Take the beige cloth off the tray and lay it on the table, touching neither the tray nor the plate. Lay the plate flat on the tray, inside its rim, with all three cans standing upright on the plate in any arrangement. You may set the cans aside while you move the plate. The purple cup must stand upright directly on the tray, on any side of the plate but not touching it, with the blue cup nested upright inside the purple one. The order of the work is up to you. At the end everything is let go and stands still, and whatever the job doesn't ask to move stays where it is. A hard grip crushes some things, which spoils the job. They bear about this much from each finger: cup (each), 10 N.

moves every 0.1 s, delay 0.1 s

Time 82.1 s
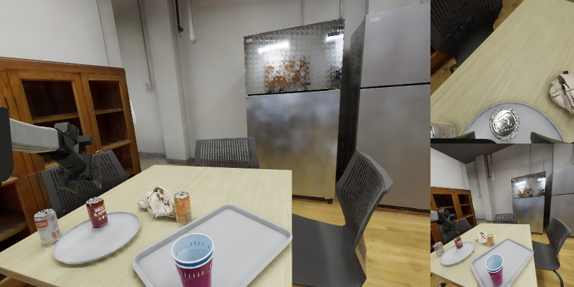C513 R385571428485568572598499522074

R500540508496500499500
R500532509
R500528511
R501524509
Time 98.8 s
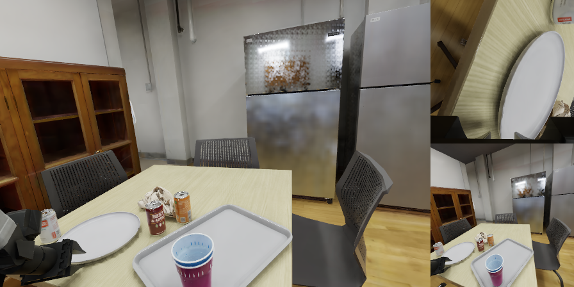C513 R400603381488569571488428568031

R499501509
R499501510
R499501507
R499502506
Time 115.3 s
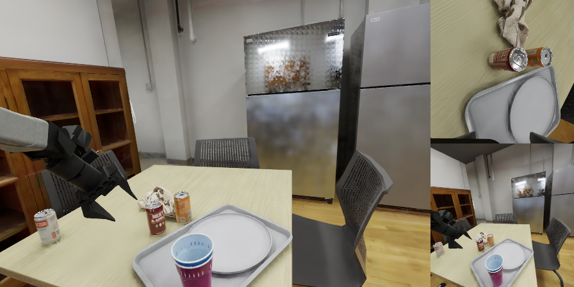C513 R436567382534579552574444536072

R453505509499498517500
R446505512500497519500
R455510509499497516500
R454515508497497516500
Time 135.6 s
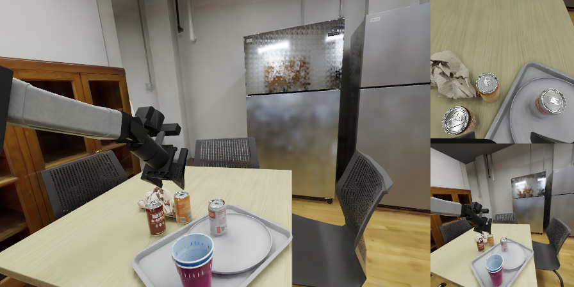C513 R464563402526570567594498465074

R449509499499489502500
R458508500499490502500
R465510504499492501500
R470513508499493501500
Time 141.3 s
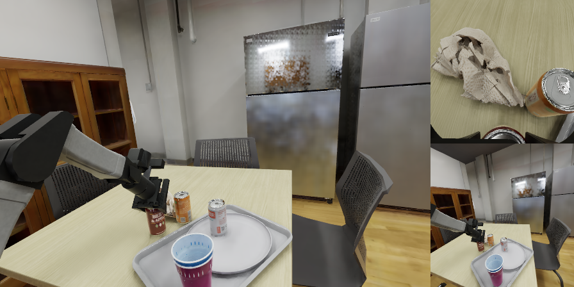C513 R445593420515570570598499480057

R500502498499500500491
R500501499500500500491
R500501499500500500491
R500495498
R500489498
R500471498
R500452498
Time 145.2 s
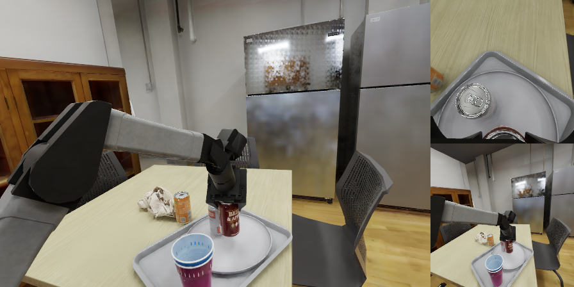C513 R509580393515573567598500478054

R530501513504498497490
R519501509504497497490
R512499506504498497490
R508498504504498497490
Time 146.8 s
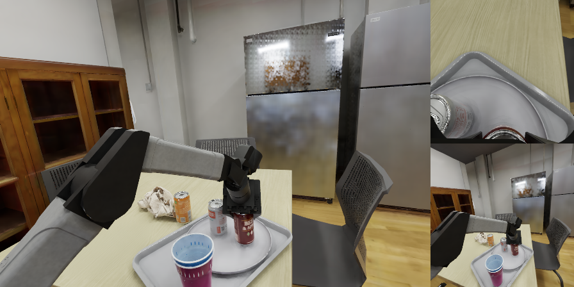C513 R518591398516571569598498479054

R502497497
R502496498
R502496498
R501496499
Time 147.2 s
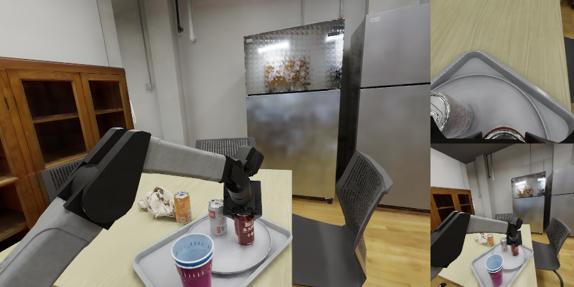C513 R518591397515570569598499480054

R501496499
R501496499
R501497499
R501497499
R501497499
R501497499
R501497499
R501497499
R501497499
R501497499
R501497499
R501497500
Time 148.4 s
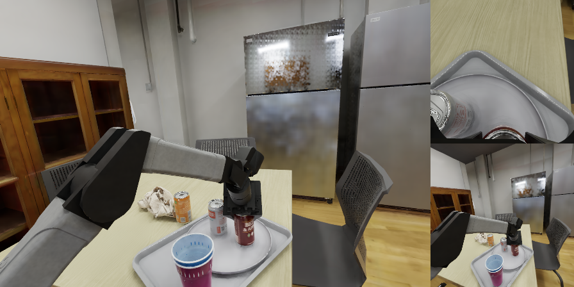C513 R518591397515570570598499481054

R501497500
R501497500
R501497500
R501497500
R501497500500501500520
R501497501500501500520
R500491500500500500514
R499486500
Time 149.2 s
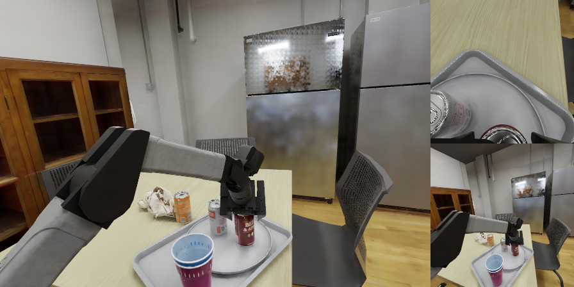C513 R518591396516571569598498480075

R499469498
R500452496
R502438497504500497500
R502431499505499496500
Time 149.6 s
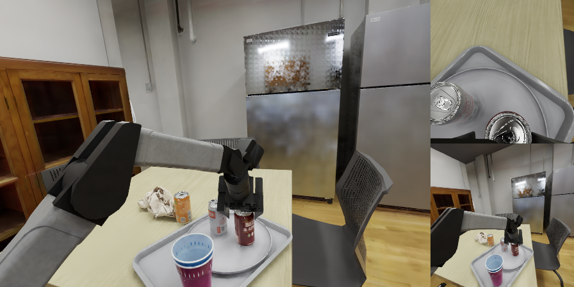C513 R516585392513574566598501479073

R489444507505499497500
R476461513504500497500
R473481514
R462499517
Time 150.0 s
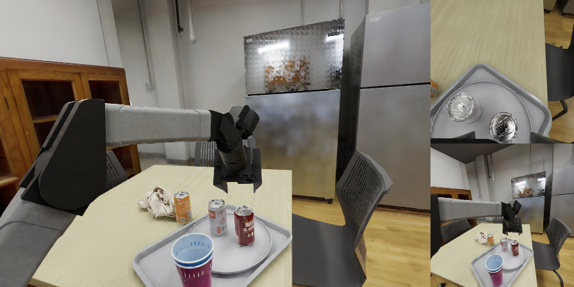C513 R515564392519569569597496478073

R456511520499501504500
R453516519498503505500
R465514514498503505500
R467509514498503504500
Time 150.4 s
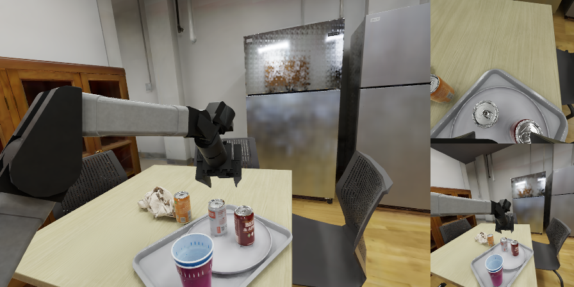C513 R502563397518569570598496478073

R464507516499503503500
R459508517499504502500
R467509514499503502500
R464510515499503503500
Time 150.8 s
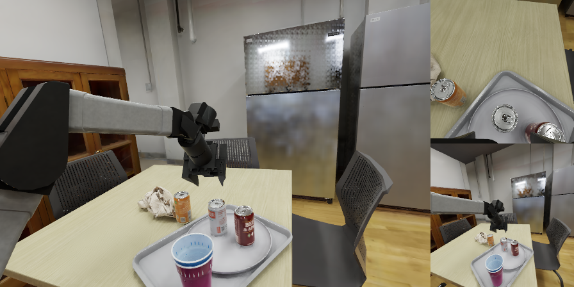C513 R492562402519569569597497476073

R463510515499503503500
R459510515499504503500
R468509512499503503500
R464509514499503503500
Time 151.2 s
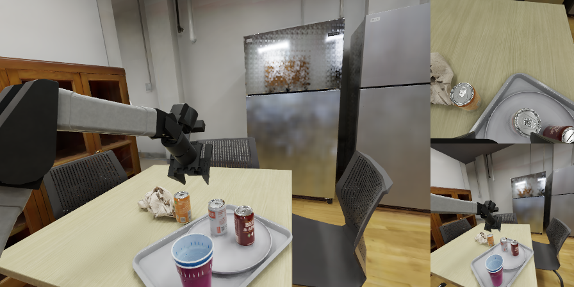C513 R482563406520569569597497475073

R462509515499504503500
R459510516499504503500
R467510512499503502500
R469512515499503502500
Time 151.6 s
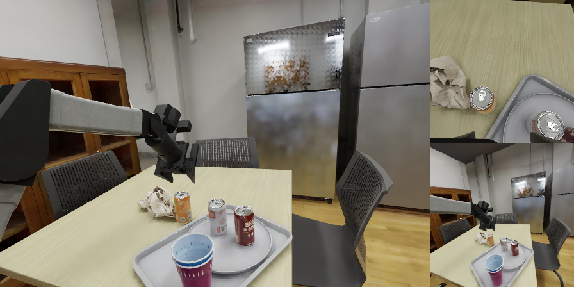C513 R471563411521569569596498473073

R473513516499503502500
R476513517499504502500
R484517520499503502500
R491519523
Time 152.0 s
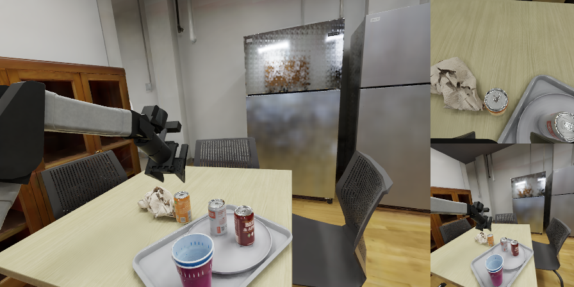C513 R464562414523569569596498471073

R497525523
R498533519496500503500
R497536516495500503500
R495533514496500503500
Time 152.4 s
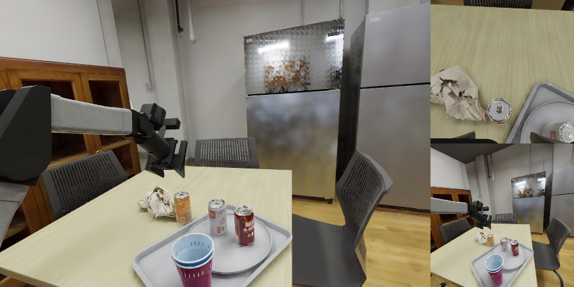C513 R464561419524567570595498469073

R496530514496500503500
R496529515497500502500
R496530516497499502500
R495531513496499503500
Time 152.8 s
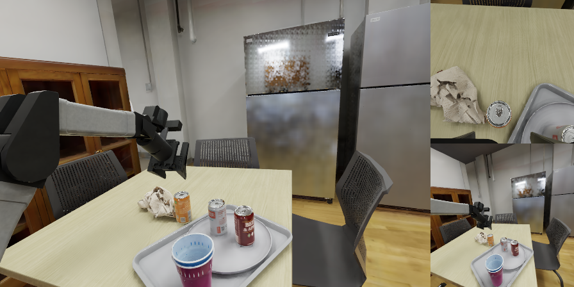C513 R465563421524567570595498469073

R494529512496499503500
R494527510497499503500
R493527509497499503500
R493527508496499503500
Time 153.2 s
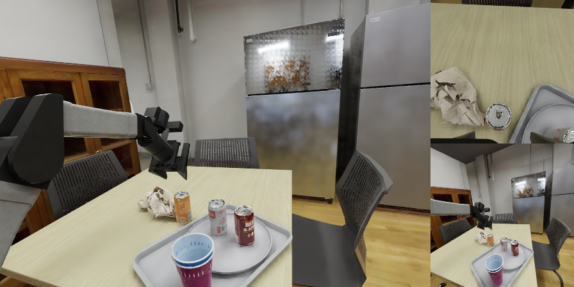C513 R465564422524568570595498469073

R493527508496499503500
R493525507497499502500
R493519504497499502500
R496510503
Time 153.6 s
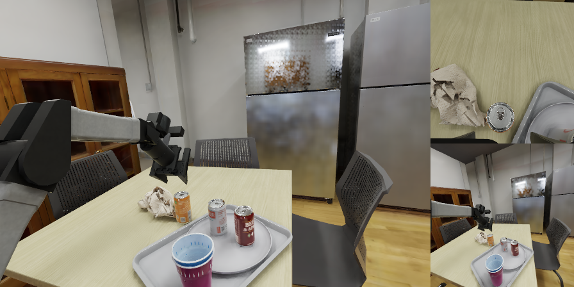C513 R464569423523570568595499469073

R498503502
hold
R501498500
hold
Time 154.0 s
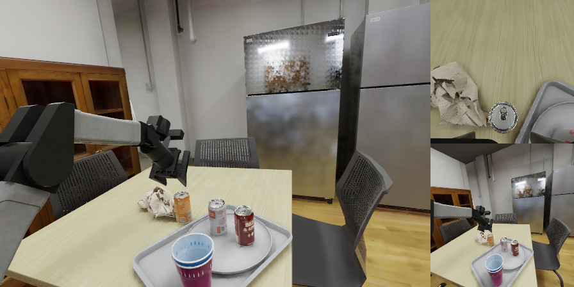C513 R464570424523570567595499469073

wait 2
R501505502
R502510504
R504523510
R505534515
R504531512
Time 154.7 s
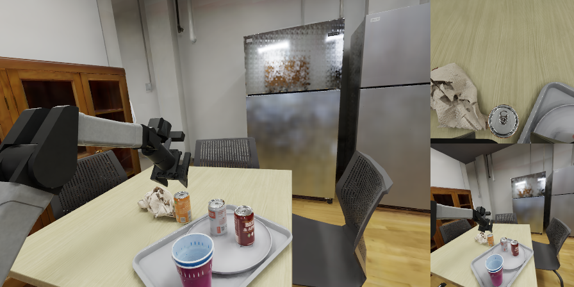C513 R464574426523570568595499469073

R504530510
R504522511
R505517513
R504514510
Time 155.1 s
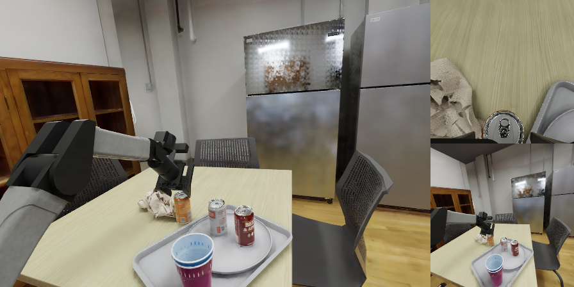C513 R465584429522571567595499469073

R503514508
R503512507
R503511506
R502510506
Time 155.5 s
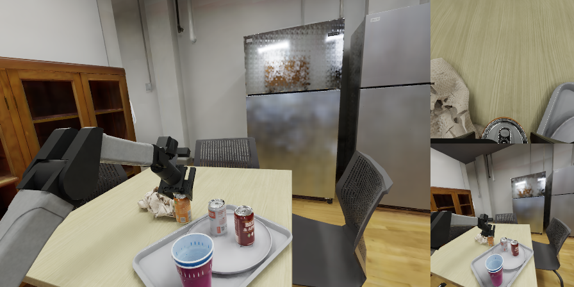C513 R466589432522571567595499469073

R502509506
R502507504
R502506504
R502507504
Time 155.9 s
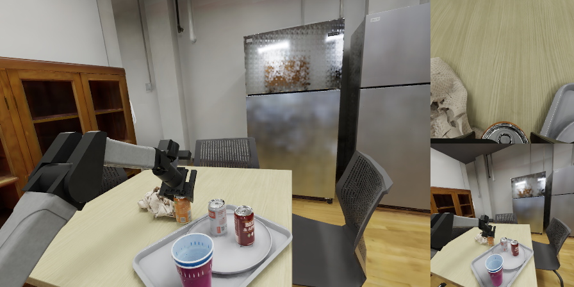C513 R466591433522571567595499469073

R502506504
R502506503
R501504502
R501502502
